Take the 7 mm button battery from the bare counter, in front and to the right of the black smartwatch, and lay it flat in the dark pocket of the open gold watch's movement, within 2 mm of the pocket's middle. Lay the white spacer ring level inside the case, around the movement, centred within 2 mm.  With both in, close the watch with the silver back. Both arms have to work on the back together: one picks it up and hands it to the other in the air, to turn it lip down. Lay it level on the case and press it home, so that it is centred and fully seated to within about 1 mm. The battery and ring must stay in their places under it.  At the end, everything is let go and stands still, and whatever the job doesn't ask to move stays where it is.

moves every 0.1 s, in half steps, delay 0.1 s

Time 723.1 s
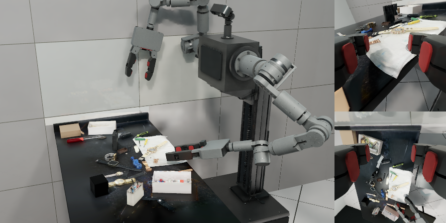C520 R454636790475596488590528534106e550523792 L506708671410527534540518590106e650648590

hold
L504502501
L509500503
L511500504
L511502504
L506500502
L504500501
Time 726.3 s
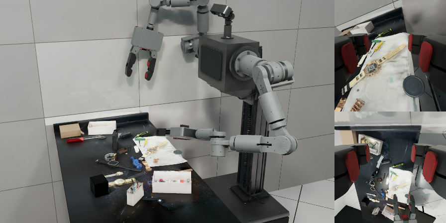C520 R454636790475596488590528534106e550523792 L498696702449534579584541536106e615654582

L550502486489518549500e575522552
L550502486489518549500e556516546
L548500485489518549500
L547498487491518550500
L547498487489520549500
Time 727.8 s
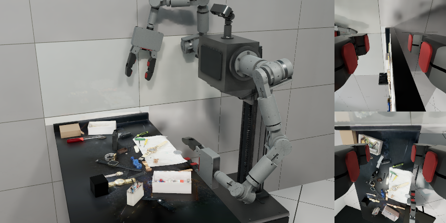C520 R454636790475596488590528534106e550523792 L523715694455501589495600496106e622668608

hold
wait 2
L496500501
L494500500
L490500499
L484502496
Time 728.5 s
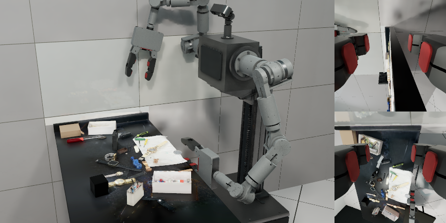C520 R454636790475596488590528534106e550523792 L522716694455501589495600496106e621668608

L484502496
L484500496
L490500499
L494500498
hold
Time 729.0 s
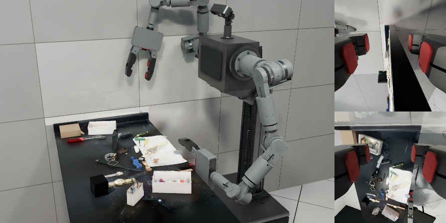C520 R454636790475596488590528534106e550523792 L519716693454501589495600496106e618669608

hold
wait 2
L498500499500500500460
L499500502500500500460
L500500500500500500460
L500500500500500500460
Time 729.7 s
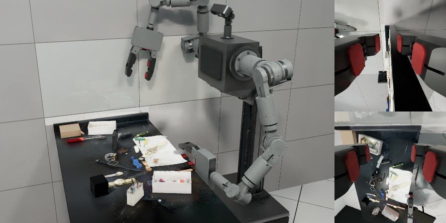C520 R454636790475596488590528534106e550523792 L518716693455501589495600497033e617669608

L500500500500500500496
hold
hold
hold
hold
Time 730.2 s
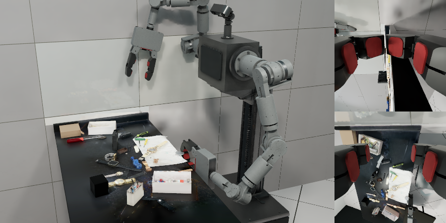C520 R454636790475596488590528534106e550523792 L518716693455501589495600497001e618669608

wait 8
L502498501
L504494501
L509488503
L515482505
L521470507
L523462508
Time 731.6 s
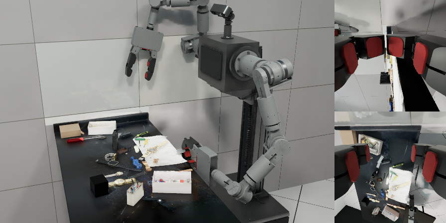C520 R454636790475596488590528534106e550523792 L521712695455500589495600497001e621668608

L514478503
L504496499
L500500500
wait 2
R503510492499506497500 L501496496504498495500
R505518487498512495500 L503492492505498491500
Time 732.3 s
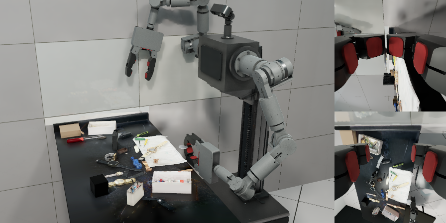C520 R454636790475596489590528533106e549523792 L523708695455500589496600498001e627667608

R511532468493524489500 L504482484510498484500
R517546453489534483500 L504474478514498478500
R519552441488540481500e461506484 L503470473518498474500
R520554433488542479500e459504490 L504470472519498471500
R518552426488542479500 L506468470519496471500
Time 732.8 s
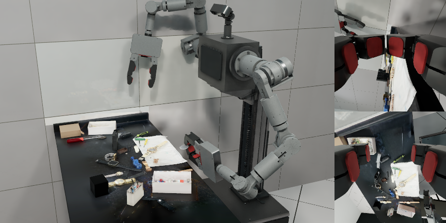C520 R459648777486598487599514500106e541526786 L524702689453499588518598511001e632664604

R518550421488542479500 L506468470516496472500
R515548416488542479500 L506470470517498470500e524476468
R514546414488544479500e452506498 L504470470519498471500e520476467
R509542410488544481500e451504506 L504468470519496471500
R505538408488542481500 L506468470519496471500
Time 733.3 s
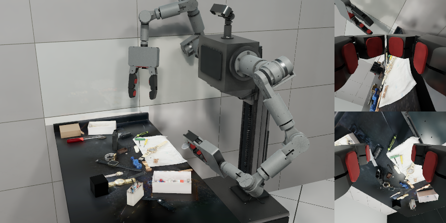C520 R462660757497598479593495463106e530529781 L525694682450498586541587526001e637660598

R500536404488542479500 L503472473518496473500
R498536399487544478500 L501478475516496472500
R494532398487544478500e443522499 L495484479519498471500
R488530398488542479500e442522503 L492492482519498471500e501482473
R480528395488544479500 L489494483519496471500e502482475
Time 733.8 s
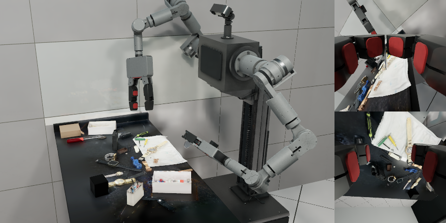C520 R461668730505594468567473431106e517536778 L525688675446497584561567542001e642654593

R478526395488544481500 L488496485519496471500
R476524394486542480500 L488496485517498470500
R474524395486542480500e449540494 L488496485517498470500
R485520395485542482500e465526498 L488496485518496473500
R497516397483540483500 L490496486518496473500
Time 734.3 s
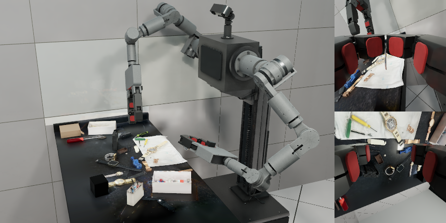C520 R455675702506589454528454415106e505545775 L522687671443498582575540553001e642650587

R509512399478538486500 L490496486519498471500
R517508404474538489500 L488496485519498471500
R519504411474538491500 L488496485519496471500
R514500418474538491500e484488522 L490496486518496473500
R515496433474536489500e456492540 L494496487520498473500
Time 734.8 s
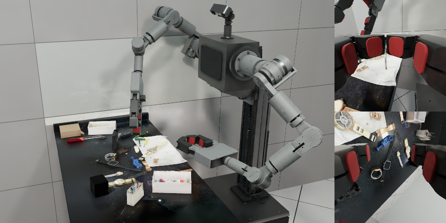C520 R458677676496576435492435425106e504546774 L519685667440499580580508560001e642646583

R517496447474534489500 L495496485522498474500
R515498465475532487500 L495496485524496475500
R516500478476532485500 L495496485524496475500
R516496485474532482500 L497498484524498475500e490484480
R508494488471534485500 L497496484524498475500e490484480
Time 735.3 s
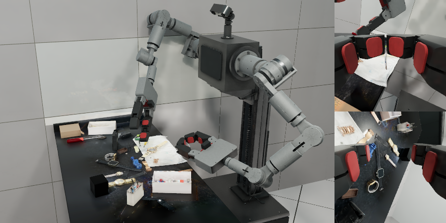C520 R464677665484561422465423447106e492549783 L518684664438497578576476560001e641644580

R505492493473534486500 L495496485522496474500
R506494500475530487500e481544482 L495496485522496474500
R511496506474528484500e454560498 L497498486524498475500
R508498513474528482500 L497496486524498475500
R521496512473526482500 L497494486524496475500
